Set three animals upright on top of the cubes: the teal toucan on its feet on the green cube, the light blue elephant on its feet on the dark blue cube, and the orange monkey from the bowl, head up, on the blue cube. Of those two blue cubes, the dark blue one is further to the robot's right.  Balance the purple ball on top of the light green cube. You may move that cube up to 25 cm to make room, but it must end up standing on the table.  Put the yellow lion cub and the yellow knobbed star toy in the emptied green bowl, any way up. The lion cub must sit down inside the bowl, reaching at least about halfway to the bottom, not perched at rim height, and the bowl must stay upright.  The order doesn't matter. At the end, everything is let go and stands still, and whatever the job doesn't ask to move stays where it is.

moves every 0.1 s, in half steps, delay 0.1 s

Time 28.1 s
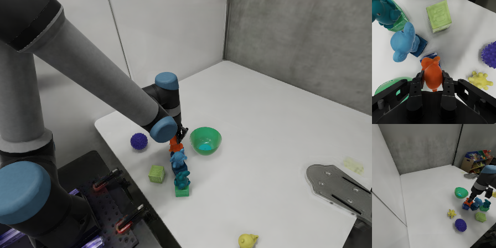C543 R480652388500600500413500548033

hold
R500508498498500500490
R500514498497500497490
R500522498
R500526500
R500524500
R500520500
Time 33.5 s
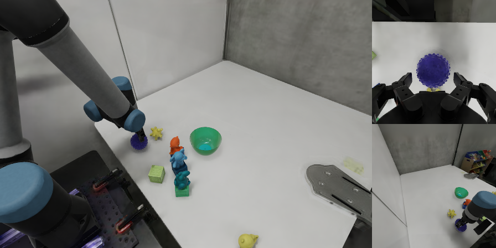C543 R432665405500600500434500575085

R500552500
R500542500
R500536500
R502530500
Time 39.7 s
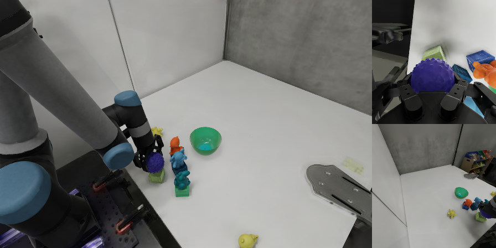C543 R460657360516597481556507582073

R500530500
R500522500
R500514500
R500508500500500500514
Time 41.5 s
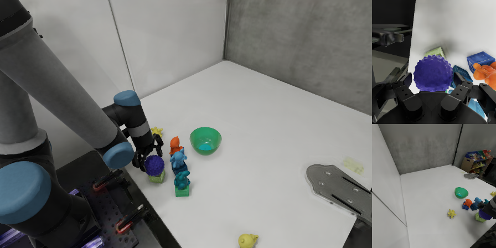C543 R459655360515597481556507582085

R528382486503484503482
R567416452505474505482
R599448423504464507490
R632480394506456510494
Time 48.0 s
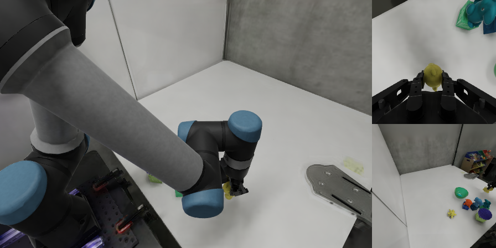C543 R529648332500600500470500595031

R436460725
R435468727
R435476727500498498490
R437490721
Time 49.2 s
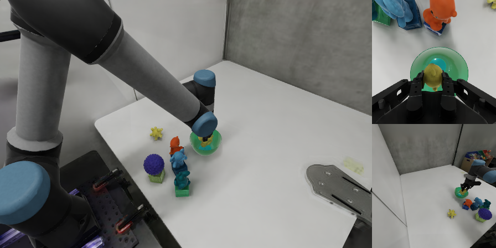C543 R512656394500600500469500595031

R496530509
R497516505
R497508505
R497502503
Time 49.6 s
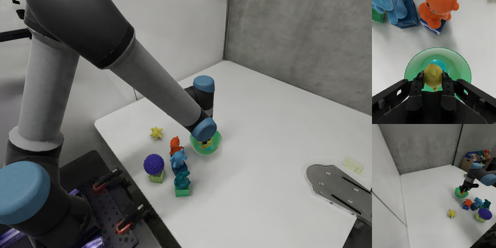C543 R511661395500600500470500595031

R497500503
R497500503
hold
hold
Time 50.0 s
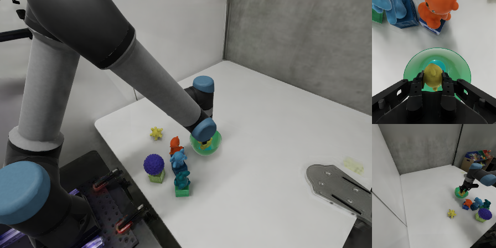C543 R511661395500600500469500595031

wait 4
R502512500
R502524500
R500536500
R500544500
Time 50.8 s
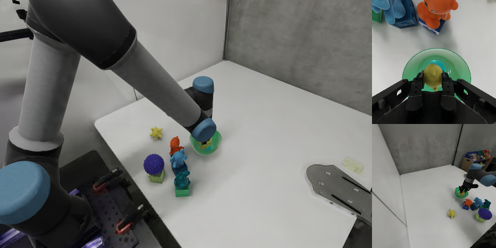C543 R511662395500600500469500595031

R500538500
R500532500
R500522500
R500514498
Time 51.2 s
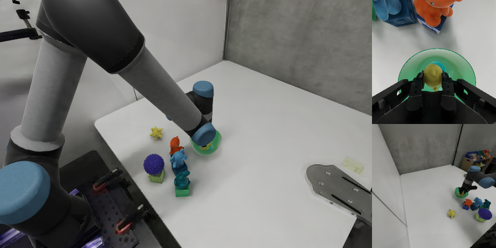C543 R511667395500600500469500595031

R500508500500498500531
R500506500500498500531
R500504500500498500531
R500502500500500500531
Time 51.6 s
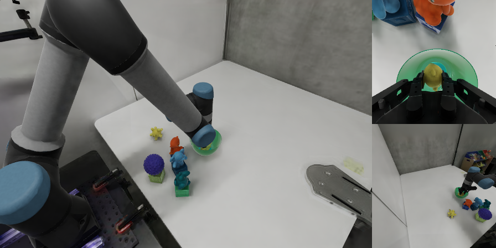C543 R511668395500600500469500595033

R500500500500500500526
R500500500500500500511
hold
hold
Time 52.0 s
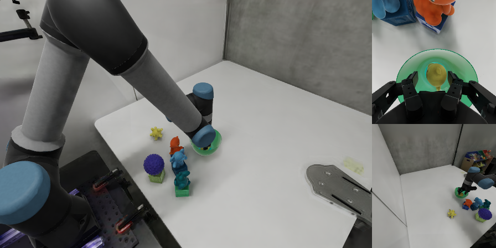C543 R511668395500600500469500595061

hold
R500488500
R500476500
R491442502498496500500
R484410506498492500500
R459398517497482497524
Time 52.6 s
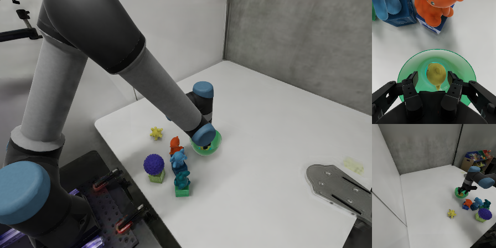C543 R511666395500600500468500595061

R435394523497474495524
R396418539495458495524
R364442552492444492524
R335466561490432491513
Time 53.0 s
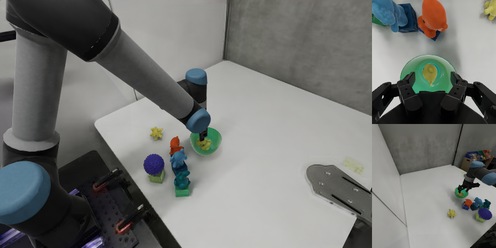C543 R502653399502600498456502590085

R315482569488424489500
R304490572488420489500
R297494575488418489500
R301496574488420489500
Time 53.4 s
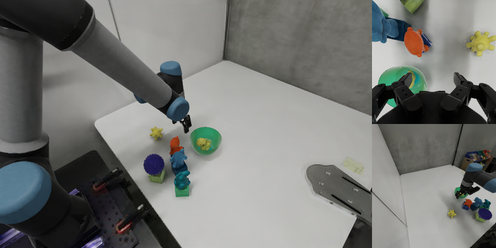C543 R483652407506600495434508574085

R308498571490422489500
R333504561492430490500
R355512554492438490500
R394534538494454492500
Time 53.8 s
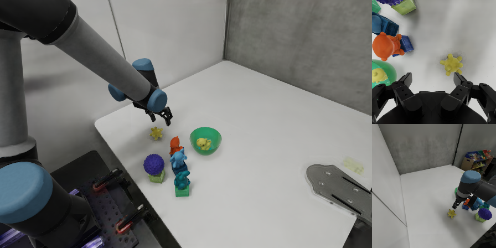C543 R460652416512599494414514549085

R426556525495466495500
R456560514497478497500
R476558505499486498500
R488542499498492500500
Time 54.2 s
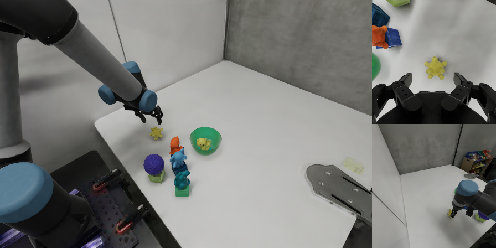C543 R449658420516599494407517533085

R495526497
R497516497
R499508498
R499504498
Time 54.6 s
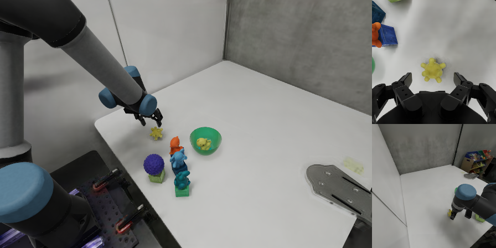C543 R449661420516599494407517532085

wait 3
R502512499
R503522497
R507550496500502500500
R512572495
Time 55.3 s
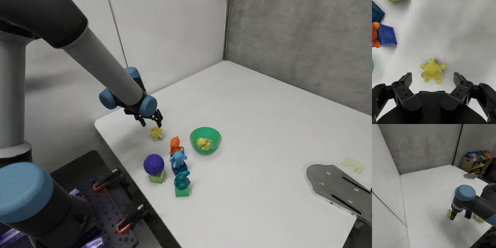C543 R449662420516599494407517531085

R516584494
R518588494
R515574495
R515560497
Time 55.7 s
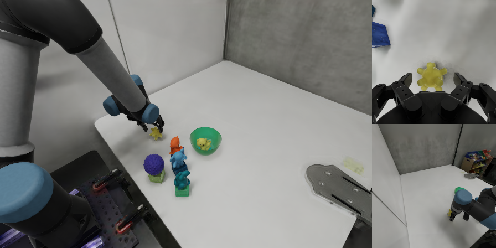C543 R450672419516599494407517532085

R511540498500502498460
R509524498500502498460
R508512500502500499460
R506506499
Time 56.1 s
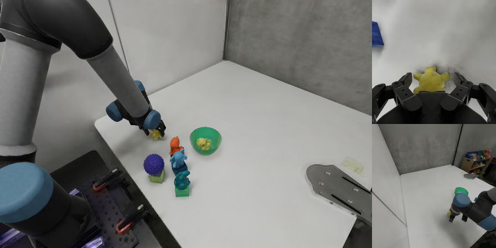C543 R451678419516598494407517532079

R506502501502500500460
R504502499500502500460
R504502499500502500460
R504502499500502500460
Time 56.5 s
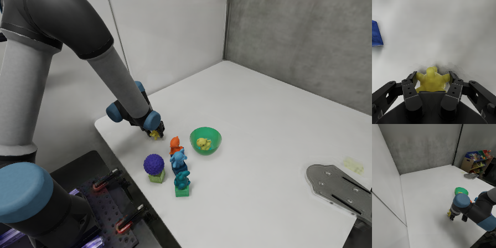C543 R451678419517598494407518531061

R504502499
R504502499
R504502499
R504502499
R504502499
R504502499
R504502499
R506486499
R506472499
R526442494500498500490
R546414490
R591402479500490500490
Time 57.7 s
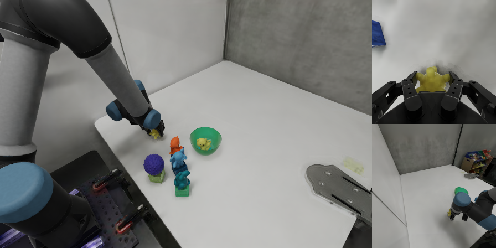C543 R452674419517598494407518531061

R633398468500486500490
R670400459500482500490
R695404452502478500490
R711404450502476500490
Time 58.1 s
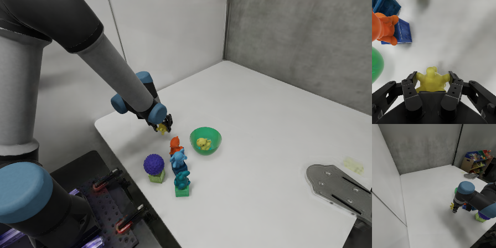C543 R465664415517598495405518526061

R718406447502476500490
R718412447502476500490
R714416448502476499490
R690448453502480499490
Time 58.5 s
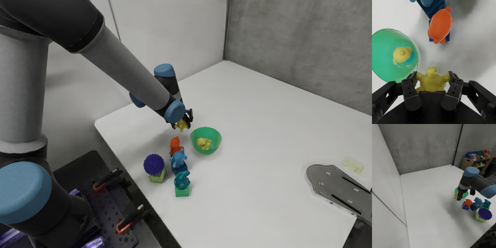C543 R490654410516599496403517516061

R668478458502482499490
R631522468500486498490
R596562476500490500490
R563570484
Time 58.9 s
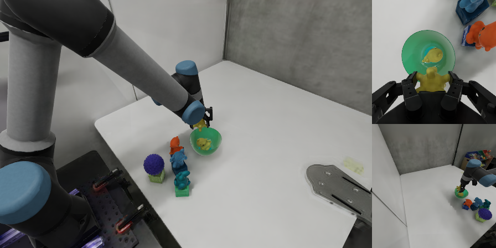C543 R510651405517599498402517508061

R540568489
R524548493
R513528497
R509514498
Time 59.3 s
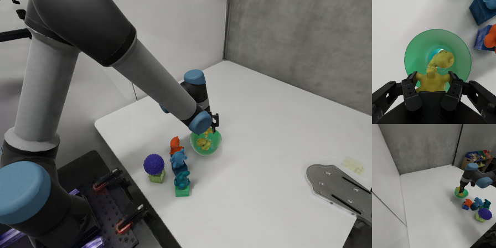C543 R516659403517599498402517506061

R506506499
R506502499
R506500499
R506498499
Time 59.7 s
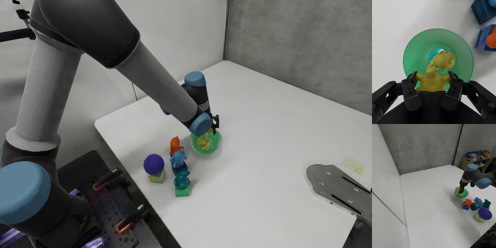C543 R516660403517599498402517506061

R504498499
hold
hold
hold
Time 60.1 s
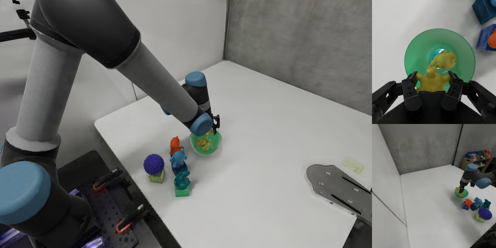C543 R517660403517599499402517506061

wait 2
R500500500500506500490
R500498498500512500490
R503498495500530500490
R506496491500546500490
R511494488500566500490
R514492485500582500490
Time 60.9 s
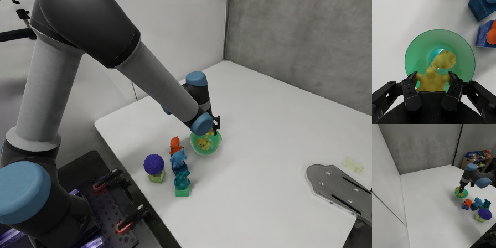C543 R517660402517599497403517517061

R514492483500590500490
R514492483500594500490
R512492482498586500490
R512494484498576500490
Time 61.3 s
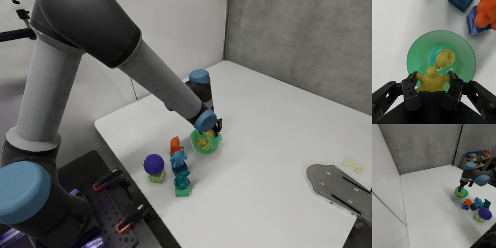C543 R519659401514599492415517550061

R509496488498558500490
R506498491500544500490
R504500493500528500490
R503500497500516500490
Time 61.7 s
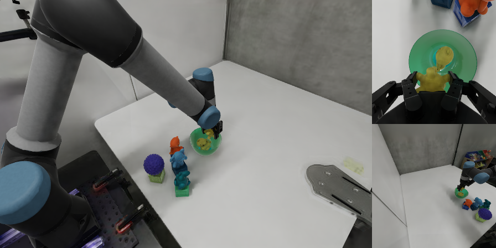C543 R520658399512599488431517570061

R501502496500510500490
hold
hold
hold
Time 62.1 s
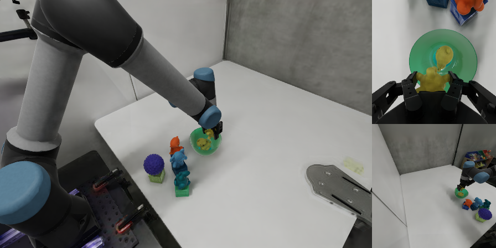C543 R520658399511599487435517574061

hold
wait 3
R500512500
R500524500
R500534502
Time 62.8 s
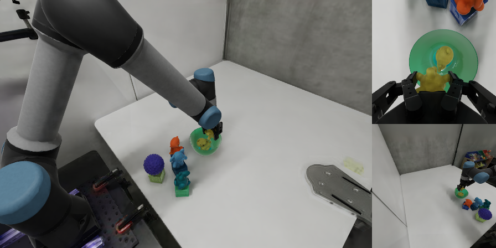C543 R520659398511599487436517575061

R500544502
R500538500
R500532500
R500522500
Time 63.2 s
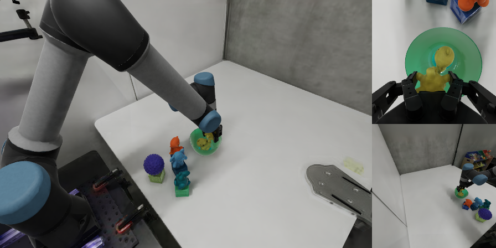C543 R520663399511599487435517574061

R500514500
R500508502500500500524
R500504502500500500524
R500502502500500500524
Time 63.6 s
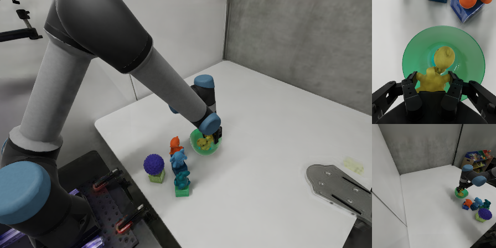C543 R520665398511599487435517574061

R500500502500500500524
R500498502500500500522
R500498502500500500507
hold
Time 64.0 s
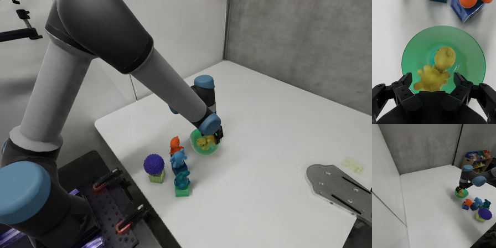C543 R520666398511599487435517574085

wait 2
R498488501
R497478503
R494448507
R491420510
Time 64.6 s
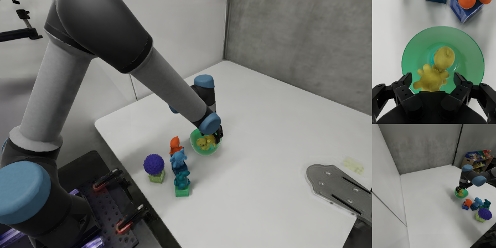C543 R520665399511599487435517574085

R488390514
R488368518
R488368518
R488376518
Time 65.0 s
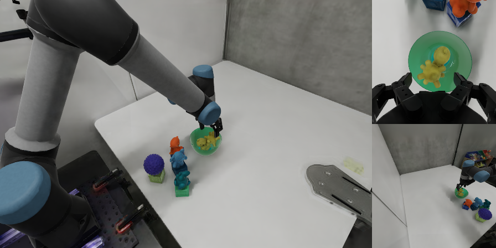C543 R519654400510599487435517574085

R490400514
R491422510
R494448507
R497468503
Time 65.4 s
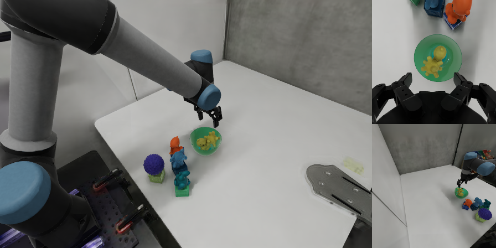C543 R518642402510599487435517574085

R500482502
R501488502
R502492500
R502494500
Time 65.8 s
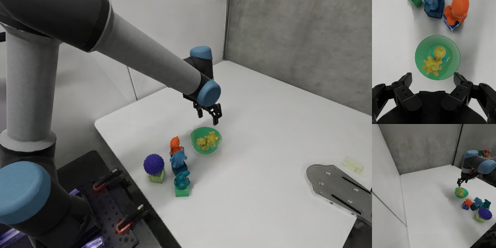C543 R517639402510599487435517574085

R502494500
R500496500
hold
hold
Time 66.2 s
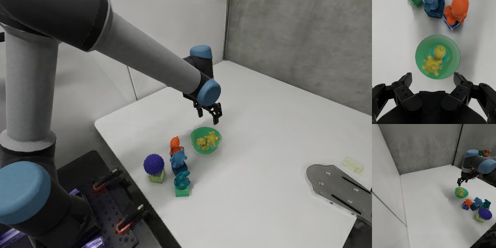C543 R517638402511599487435517574085

hold
hold
hold
hold
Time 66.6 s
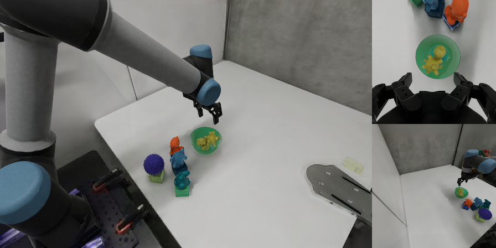C543 R517638402511599487435517575085

hold
hold
hold
hold
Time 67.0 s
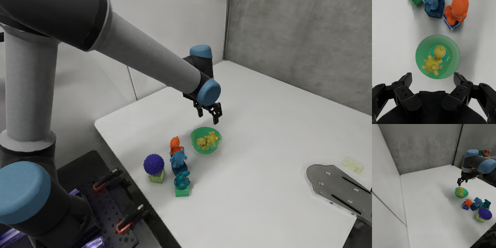C543 R517638402511599487435517575085

hold
hold
hold
hold
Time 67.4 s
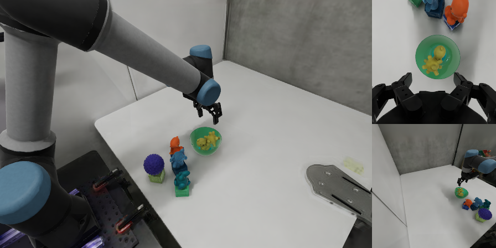C543 R517638402511599487435517574085

done
